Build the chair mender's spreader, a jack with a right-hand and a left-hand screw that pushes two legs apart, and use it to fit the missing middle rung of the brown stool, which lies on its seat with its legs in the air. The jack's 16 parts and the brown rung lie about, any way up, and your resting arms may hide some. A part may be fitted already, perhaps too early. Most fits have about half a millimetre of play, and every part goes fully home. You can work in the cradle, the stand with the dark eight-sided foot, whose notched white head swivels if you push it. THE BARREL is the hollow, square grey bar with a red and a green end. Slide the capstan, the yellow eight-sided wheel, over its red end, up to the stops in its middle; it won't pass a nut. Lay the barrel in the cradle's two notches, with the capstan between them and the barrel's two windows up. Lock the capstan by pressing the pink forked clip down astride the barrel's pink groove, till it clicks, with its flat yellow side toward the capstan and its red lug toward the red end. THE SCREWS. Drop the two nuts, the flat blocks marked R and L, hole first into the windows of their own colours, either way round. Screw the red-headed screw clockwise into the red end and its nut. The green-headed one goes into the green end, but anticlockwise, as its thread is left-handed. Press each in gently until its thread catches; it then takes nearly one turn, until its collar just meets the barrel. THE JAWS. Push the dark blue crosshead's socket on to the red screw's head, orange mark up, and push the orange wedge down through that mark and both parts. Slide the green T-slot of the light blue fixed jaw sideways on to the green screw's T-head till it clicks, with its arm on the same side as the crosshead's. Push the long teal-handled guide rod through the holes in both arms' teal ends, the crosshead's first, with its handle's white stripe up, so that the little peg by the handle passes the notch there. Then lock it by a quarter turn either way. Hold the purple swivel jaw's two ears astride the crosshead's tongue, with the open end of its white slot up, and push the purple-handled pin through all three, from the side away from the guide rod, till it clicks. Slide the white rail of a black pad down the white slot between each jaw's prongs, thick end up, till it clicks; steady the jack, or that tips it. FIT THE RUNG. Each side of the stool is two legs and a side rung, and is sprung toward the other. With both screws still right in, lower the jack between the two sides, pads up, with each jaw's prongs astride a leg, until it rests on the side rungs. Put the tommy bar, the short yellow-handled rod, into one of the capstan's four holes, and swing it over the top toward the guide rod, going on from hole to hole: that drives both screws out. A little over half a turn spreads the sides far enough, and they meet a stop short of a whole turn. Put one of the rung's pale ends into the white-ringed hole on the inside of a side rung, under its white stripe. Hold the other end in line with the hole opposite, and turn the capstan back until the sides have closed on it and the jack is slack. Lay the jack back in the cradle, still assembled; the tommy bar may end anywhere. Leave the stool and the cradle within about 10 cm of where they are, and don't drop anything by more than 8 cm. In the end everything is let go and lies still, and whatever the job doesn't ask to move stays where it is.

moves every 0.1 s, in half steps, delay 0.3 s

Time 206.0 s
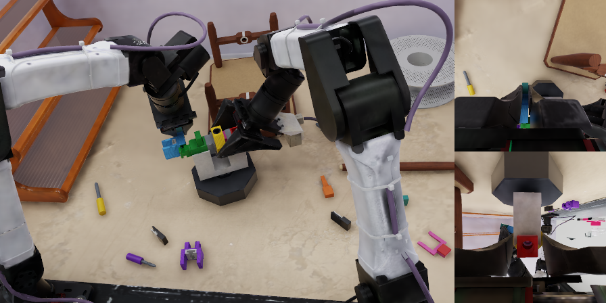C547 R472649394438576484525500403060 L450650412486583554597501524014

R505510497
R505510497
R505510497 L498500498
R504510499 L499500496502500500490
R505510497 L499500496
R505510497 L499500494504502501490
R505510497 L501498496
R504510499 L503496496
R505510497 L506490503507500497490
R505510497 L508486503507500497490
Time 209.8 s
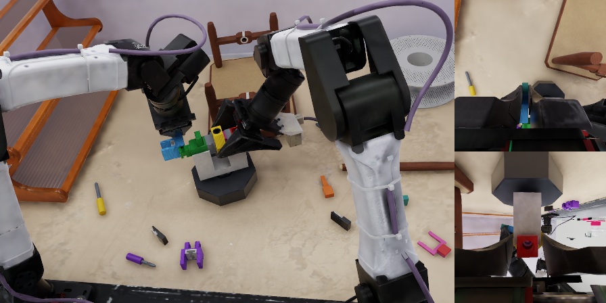C547 R472649394438576484525500403060 L449649411485581557597501524014

R505510497 L504500489
R505510497 L504500489
R505510497 L506498491
R505510497 L500500500500500500490
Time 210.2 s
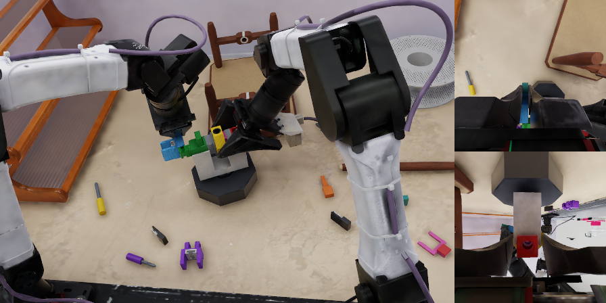C547 R472649394437576484525500403060 L449649411484581557597501525014

R505510497
R505510497
R504510499
R504510499 L499502506
R505510497 L496502509
R505510497 L493504515
R504510499 L493504517
R505510497 L491504515
R505510497 L491504515
R505510497 L491504515
R505510497 L491504515
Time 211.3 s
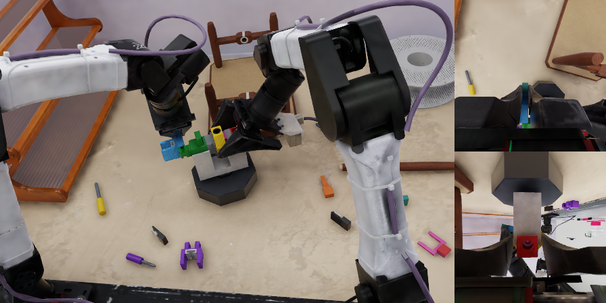C547 R472649394437576484525500403060 L449650411484581557597501526014

R505510497 L491504515
R505510497 L494504513
R505510497 L494502511
R505510497 L496502509
